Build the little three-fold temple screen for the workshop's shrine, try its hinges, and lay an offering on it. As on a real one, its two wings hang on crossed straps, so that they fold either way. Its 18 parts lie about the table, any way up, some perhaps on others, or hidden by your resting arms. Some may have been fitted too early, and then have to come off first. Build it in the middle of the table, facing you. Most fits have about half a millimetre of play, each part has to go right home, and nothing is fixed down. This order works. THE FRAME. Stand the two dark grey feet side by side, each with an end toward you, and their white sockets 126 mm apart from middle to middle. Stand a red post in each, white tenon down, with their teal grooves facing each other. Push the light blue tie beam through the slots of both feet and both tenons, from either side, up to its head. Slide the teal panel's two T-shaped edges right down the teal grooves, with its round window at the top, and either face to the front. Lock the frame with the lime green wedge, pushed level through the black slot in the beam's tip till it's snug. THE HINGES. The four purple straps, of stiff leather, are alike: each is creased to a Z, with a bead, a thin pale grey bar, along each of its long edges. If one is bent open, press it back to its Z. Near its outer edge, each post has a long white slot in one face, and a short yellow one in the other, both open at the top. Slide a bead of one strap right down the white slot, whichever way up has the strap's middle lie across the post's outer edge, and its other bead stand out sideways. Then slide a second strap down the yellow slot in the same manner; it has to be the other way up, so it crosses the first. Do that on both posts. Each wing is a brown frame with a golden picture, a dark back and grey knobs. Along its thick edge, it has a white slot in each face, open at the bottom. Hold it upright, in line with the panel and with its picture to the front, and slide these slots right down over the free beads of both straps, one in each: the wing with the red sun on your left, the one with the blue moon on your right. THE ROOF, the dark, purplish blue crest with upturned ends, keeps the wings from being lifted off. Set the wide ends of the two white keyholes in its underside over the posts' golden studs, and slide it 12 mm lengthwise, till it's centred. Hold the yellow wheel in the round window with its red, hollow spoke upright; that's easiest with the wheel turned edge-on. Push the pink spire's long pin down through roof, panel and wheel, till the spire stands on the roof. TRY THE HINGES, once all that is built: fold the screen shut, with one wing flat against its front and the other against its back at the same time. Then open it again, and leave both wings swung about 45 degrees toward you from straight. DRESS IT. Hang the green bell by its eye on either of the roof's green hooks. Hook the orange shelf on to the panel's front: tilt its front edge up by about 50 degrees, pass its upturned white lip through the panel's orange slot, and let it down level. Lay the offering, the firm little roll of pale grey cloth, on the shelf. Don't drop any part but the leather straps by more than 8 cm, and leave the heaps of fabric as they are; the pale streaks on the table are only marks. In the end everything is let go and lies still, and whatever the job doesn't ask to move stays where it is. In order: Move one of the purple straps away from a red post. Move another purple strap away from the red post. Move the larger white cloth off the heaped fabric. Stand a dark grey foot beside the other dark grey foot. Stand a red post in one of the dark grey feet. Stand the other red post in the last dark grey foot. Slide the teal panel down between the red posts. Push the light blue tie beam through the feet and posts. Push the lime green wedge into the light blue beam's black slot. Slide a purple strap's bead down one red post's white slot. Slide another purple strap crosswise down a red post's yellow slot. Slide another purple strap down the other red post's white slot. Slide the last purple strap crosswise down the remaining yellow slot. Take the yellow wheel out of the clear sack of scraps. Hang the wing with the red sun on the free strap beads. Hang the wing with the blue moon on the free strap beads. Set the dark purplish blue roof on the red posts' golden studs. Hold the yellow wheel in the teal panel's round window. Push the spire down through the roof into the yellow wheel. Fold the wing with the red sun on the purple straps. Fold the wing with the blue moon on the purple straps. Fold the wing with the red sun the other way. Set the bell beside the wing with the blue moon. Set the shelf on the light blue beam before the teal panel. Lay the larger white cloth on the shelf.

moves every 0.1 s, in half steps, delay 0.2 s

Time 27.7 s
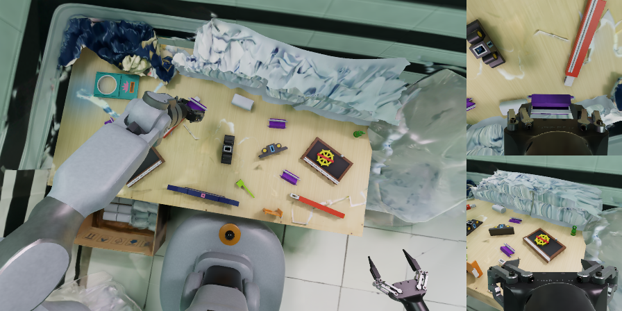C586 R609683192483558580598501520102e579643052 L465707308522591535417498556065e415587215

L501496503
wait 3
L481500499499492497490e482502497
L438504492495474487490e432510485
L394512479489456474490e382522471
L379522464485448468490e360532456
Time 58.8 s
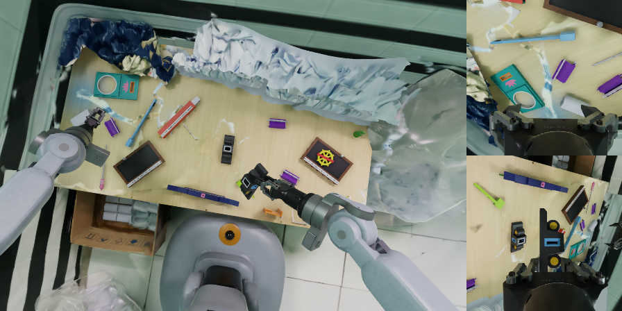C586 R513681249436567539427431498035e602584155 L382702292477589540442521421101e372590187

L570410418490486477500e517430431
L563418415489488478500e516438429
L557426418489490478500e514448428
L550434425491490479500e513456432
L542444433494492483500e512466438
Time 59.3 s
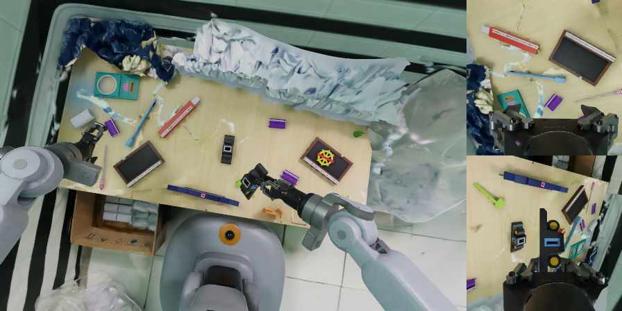C586 R513681249436567539427431498035e602584155 L400680270494596527458522412101e376573171

L533456444495494487500e508474447
L526470457496496490500e506484464
L514482476498498495500e505490478
L504494491e503496493
hold
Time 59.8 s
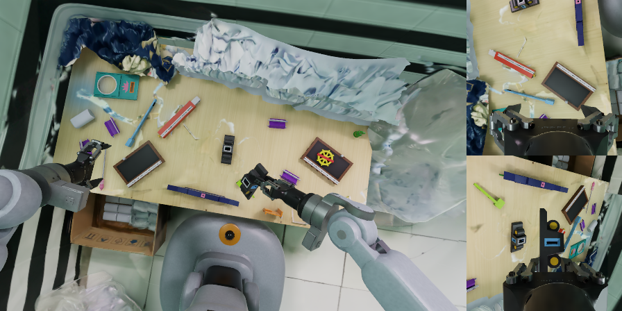C586 R513681249436567539427431498035e602584155 L409670258504597523466523409101e378567160

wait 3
L507502499499500497500e502500501
L527506498499500493500e500500504
L553514498497498486500e500502511
L580518494496498477500e500504517
L601522489494498472500e500506522
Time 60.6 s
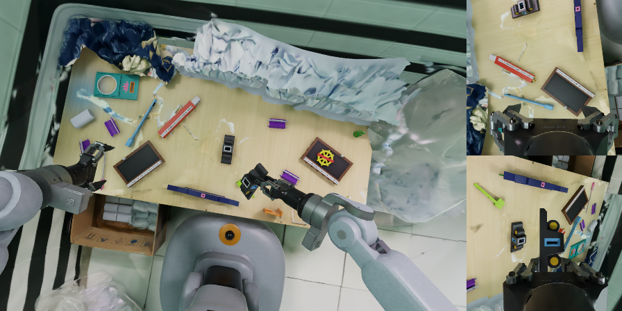C586 R513681249436567539427431498035e602584155 L414671257510597521468523408101e378567161

L618522485494498467500e499510528
L631520480492496462500e499512530
L639516477489492459500e499514534
L642510476485488457500e499516539
L641504473483484456500e501518539
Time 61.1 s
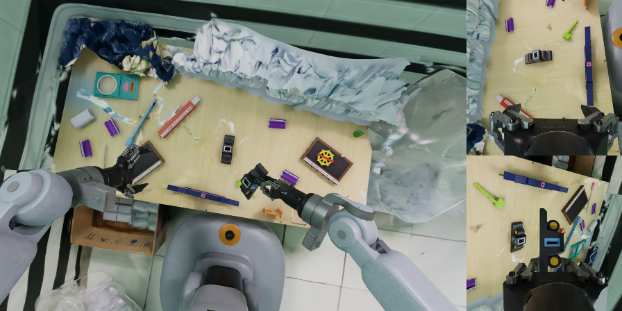C586 R513681249436567539427431498035e602584155 L446675254540590517482526405101e378569168

L636500473481480458500e501518539
L628496472476478458500e500522541
L616494476474476459500e499524540
L603496479472472463500e499526540
L590498480470472468500e499526539
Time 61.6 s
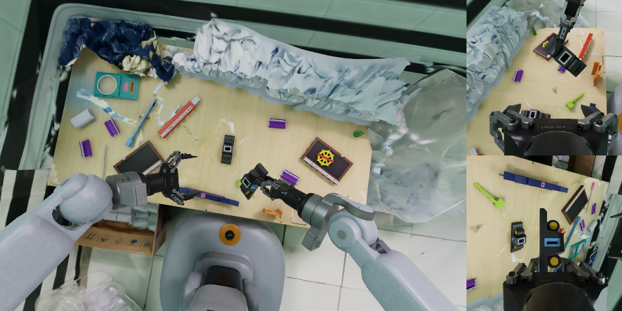C586 R513681249436567539427431498035e602584155 L481673249571569513511508401101e379574177

L576502479468472472500e498526536
L563506483467470476500e500526532
L552512482465472479500e500526532
L542516482467474485500e499526528
L534520481469476487500e498524525
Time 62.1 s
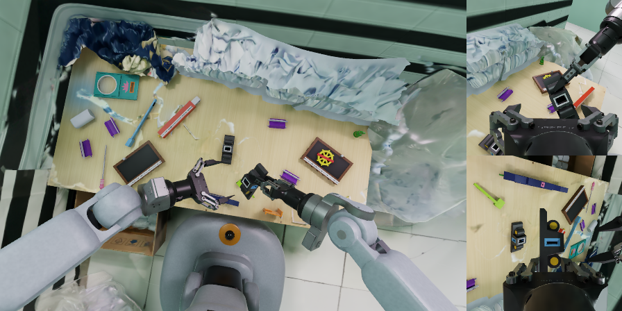C586 R513681249436567539427431498035e602584155 L499673246582554518537474411101e378580186

L528522479471480491500e500522522
L518522482474482494500e499520519
L513518484481486494500e499516513
L510514487486492497500e498512510
L506508491490496498500e500508506
